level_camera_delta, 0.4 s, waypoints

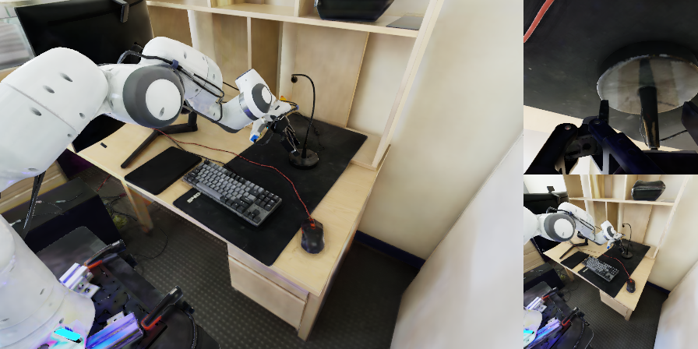R 142 562 844, 58 81 -6, 10 0 100, 70. Camera 631, 0 63 77, 100 -1 0

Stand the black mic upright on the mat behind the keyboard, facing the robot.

R527510508500498499501
